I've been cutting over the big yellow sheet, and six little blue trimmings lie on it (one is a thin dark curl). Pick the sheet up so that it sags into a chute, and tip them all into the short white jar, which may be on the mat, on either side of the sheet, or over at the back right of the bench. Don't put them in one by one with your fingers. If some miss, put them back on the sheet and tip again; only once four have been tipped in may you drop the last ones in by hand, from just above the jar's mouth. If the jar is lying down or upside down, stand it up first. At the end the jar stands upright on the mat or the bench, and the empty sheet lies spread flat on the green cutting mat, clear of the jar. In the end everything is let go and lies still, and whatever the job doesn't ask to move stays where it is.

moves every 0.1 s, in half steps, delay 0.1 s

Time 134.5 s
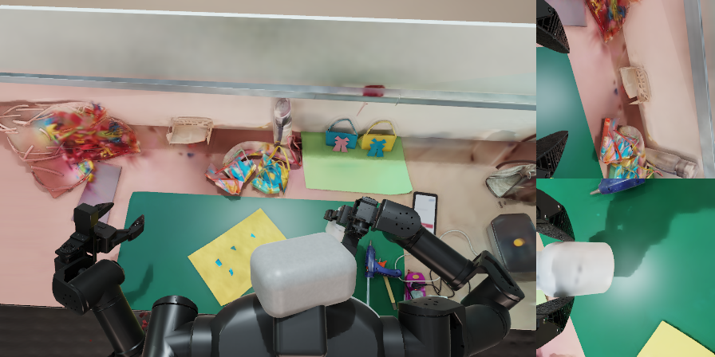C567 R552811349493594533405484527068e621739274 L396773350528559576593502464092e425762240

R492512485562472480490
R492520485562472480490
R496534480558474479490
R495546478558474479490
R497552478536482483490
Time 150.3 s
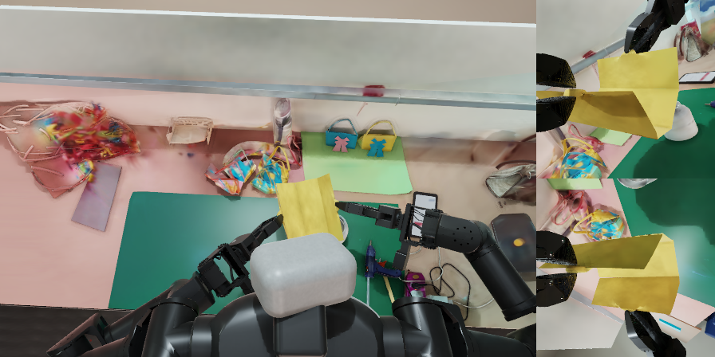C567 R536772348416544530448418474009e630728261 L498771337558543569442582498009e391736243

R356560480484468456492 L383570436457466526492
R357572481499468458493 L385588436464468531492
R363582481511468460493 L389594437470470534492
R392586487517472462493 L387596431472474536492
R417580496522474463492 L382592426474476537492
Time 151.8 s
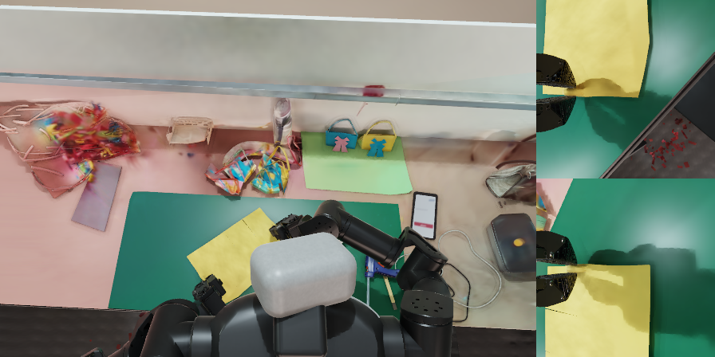C567 R499828349472590534421499438009e587751297 L444828305475590535421502439009e397739230

R500510496 L504512500
R500504496 L502504500
hold
hold
hold
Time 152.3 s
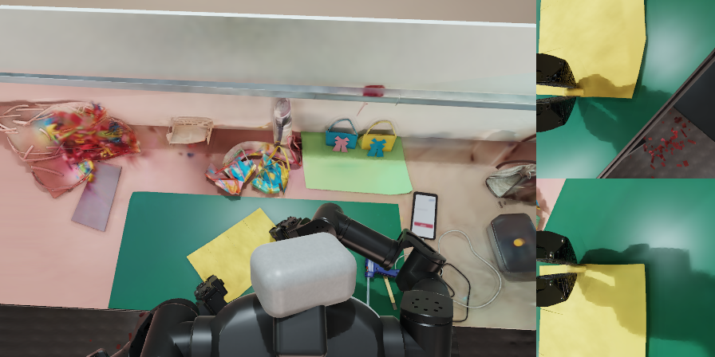C567 R499829349473590534421499439009e587751296 L444829304475590535421502438009e398740230

hold
hold
hold
hold
hold
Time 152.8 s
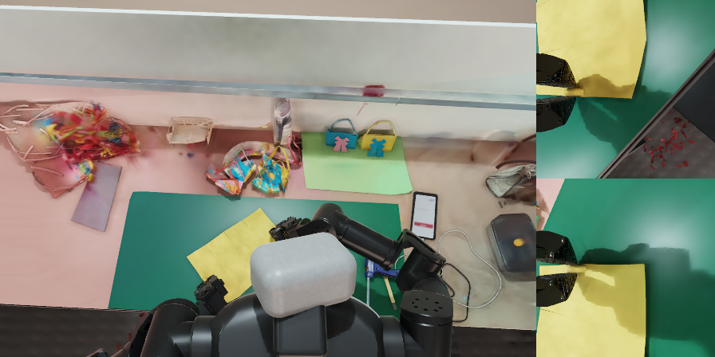C567 R499829349472590534421499439009e587751296 L444829305475590535421502438009e398741230

R500500500500500498537 L500500500498500502537
R500498500500500498537 L500500500498500500537
R500496502500500500531 L500496502500500500531
R500494504500500500514 L498494502500500502514
R505470505 L496472502
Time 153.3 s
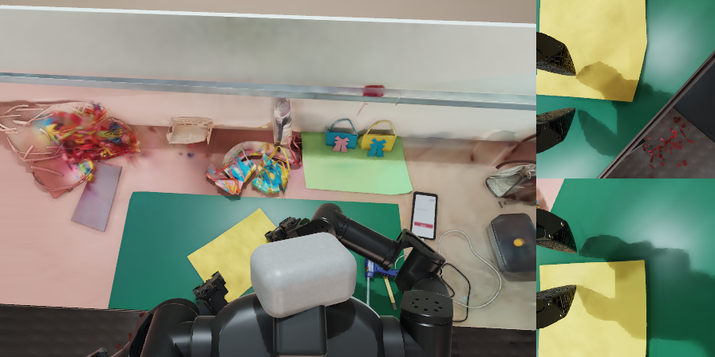C567 R499828349473590533421499438044e588750297 L444829305474590534421501438043e397739231

R509448507500498500500 L494450503
R529426527502486500500 L475424513
R549416540502478500500 L460410521
R570412562504472500500 L444408535
R581418565504464500500 L436414536
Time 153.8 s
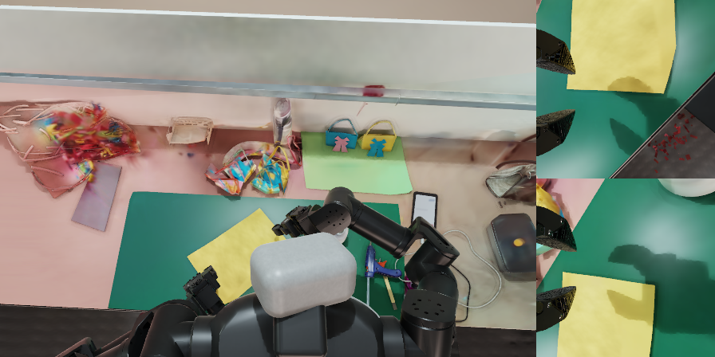C567 R507812353467591526432497426045e595741303 L437811308475591533422501438044e389729236

R587422570506466497500 L445436531
R585426564504466498500e566388532 L465454523
R560446545504474498500e549408522 L483478508
R549464536505484495500 L496492502
R520484512502492498500
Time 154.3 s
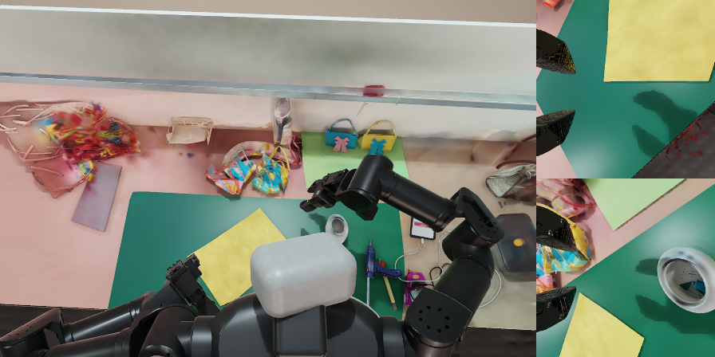C567 R524797365461590518454498411045e608721310 L429802313474590535422501438044e379713246

R511494509
hold
hold
hold
hold
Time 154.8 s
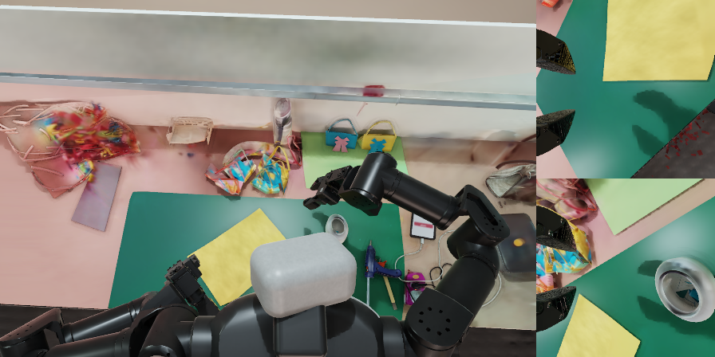C567 R525796366461590519454499411045e610719310 L429802312474590534421501438044e379713246

hold
hold
hold
hold
hold
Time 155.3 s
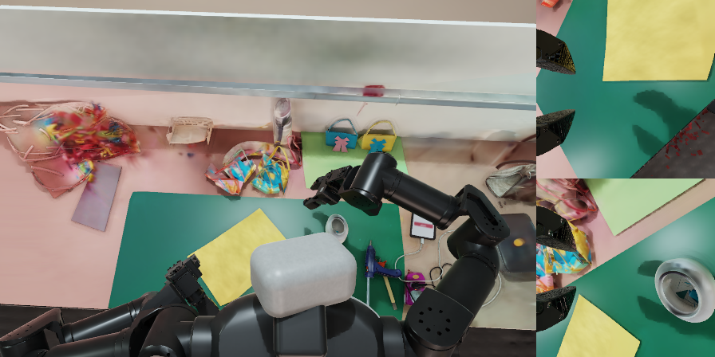C567 R525796366461590519454499411045e610719310 L429802312474590534421501438044e379713246

hold
hold
hold
hold
hold
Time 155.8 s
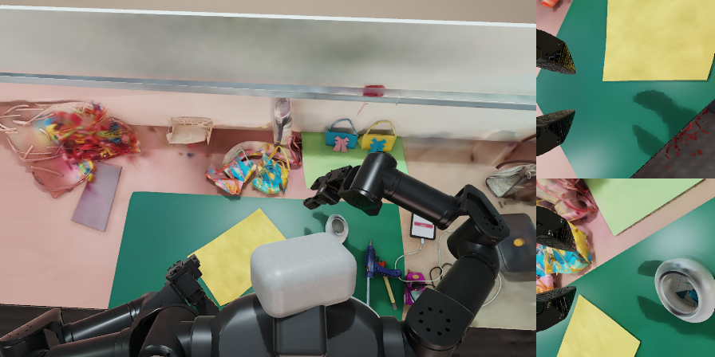C567 R525796366462590519454499411045e610718310 L429802312474590534421501438044e379713246

done
